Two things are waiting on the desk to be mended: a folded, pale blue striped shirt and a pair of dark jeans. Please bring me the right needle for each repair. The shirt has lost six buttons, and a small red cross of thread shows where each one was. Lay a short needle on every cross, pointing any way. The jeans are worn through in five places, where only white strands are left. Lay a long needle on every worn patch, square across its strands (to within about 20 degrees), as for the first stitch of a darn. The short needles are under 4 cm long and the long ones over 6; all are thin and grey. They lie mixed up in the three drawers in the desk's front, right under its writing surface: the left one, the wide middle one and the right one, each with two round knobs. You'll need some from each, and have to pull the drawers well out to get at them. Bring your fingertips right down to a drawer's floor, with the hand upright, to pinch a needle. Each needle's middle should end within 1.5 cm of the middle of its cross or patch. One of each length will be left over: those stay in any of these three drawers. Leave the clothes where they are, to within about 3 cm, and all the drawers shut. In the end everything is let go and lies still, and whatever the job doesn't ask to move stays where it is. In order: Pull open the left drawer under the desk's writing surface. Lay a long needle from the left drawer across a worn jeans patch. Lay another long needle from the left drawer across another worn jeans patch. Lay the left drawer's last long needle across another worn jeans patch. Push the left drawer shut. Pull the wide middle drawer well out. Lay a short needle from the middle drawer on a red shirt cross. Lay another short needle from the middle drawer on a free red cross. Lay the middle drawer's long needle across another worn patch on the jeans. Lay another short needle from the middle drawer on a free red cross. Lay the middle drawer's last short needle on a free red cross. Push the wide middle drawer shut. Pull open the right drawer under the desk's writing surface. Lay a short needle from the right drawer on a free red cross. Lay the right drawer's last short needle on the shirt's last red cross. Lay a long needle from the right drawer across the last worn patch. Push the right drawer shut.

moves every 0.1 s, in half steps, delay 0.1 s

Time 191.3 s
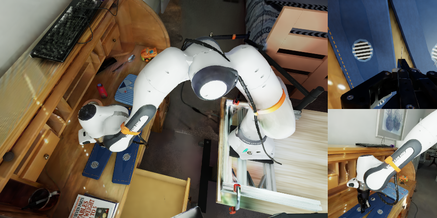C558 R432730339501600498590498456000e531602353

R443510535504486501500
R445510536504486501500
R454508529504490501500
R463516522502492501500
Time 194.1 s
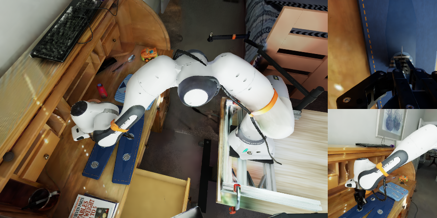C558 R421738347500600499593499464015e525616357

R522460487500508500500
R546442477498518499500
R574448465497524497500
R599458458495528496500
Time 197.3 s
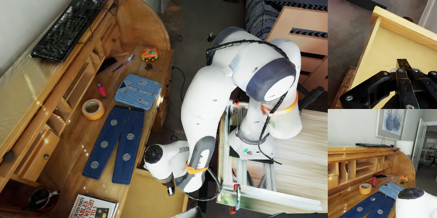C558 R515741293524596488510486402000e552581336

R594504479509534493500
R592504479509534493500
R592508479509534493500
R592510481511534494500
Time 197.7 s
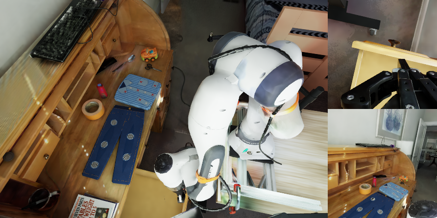C558 R526742287528595488497489401000e553581332

R587524483513532494500
R581538485512530496500
R568562491512526498500
R557580497510522502500
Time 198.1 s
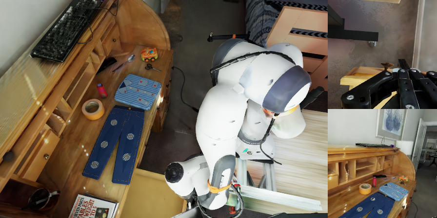C558 R540746280532594489483494402000e552583327

R538598509509516504500
R522606515510512506500
R505612519510510508500
R496614520509508510500
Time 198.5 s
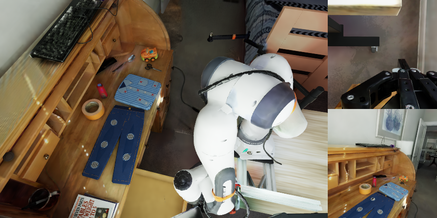C558 R545756278532594490480497402000e547590321

R476594523509506510500
R457574528509504510500
R438546531506504511500
R428524534504502510500
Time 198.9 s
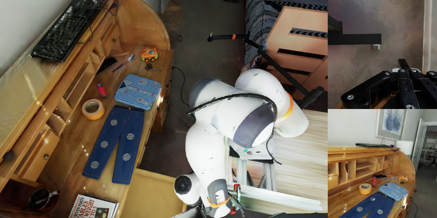C558 R543770279530595492477499403000e540601315

R417510540506502517500
R409504545507500525500
R396504549510500530500
R382502552511500537500
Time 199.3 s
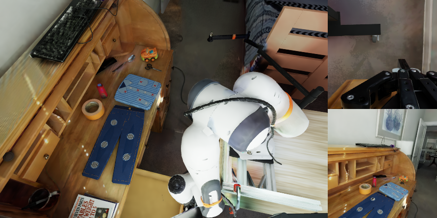C558 R535771280525596493477499403000e540603314

R375500555512500539500
R375498555512502541500
R375498555512502541500
R373498553512502541500
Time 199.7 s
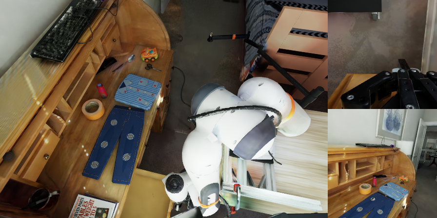C558 R519771284509599497478499402000e542604309

R373498553512502541500
R371498554512504541500
R369496553512504541500
R371496554512504541500
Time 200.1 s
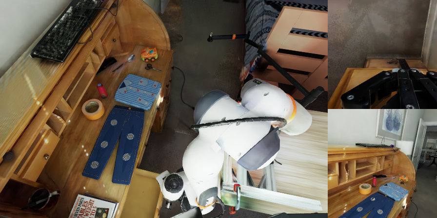C558 R505772287495600501478499402000e544607304

R369494553512504541500
R366494554512504541500
R369492553510504540500
R366492554507504535500
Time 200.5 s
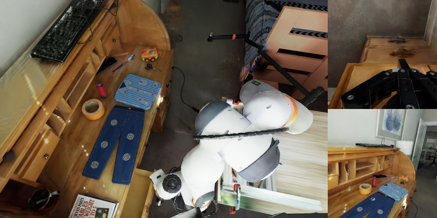C558 R491773291481598504478500402000e545611300

R372490552507504531500
R379488551506504524500
R391484547504502521500
R405484544504502517500
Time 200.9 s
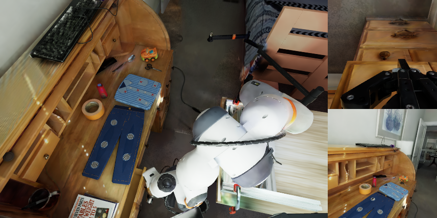C558 R478773294473596506477500403000e543616298

R417484540503500514500
R431484537504500510500
R440484536504498510500
R445484534503498508500
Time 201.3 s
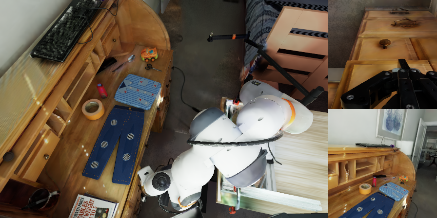C558 R471773295470595506476499403000e541619299

R450482534503498508500
R449482536504498506500
R449482536504498506500
R449482536504498506500
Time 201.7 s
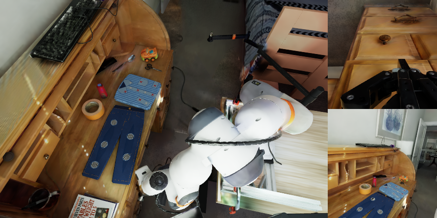C558 R469774296470595506476499403000e540619300

R454482535504498506500
R459482533504498506500
R464482531504498506500
R468482530504498506500
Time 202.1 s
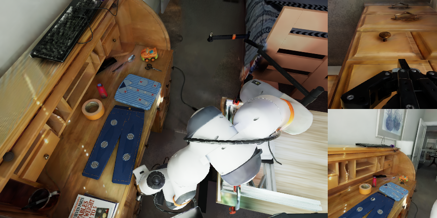C558 R466774296470595506476499403000e540620300

R470482531504498506500
R470482531504498506500
R471482529504498506500
R477484525504500506500
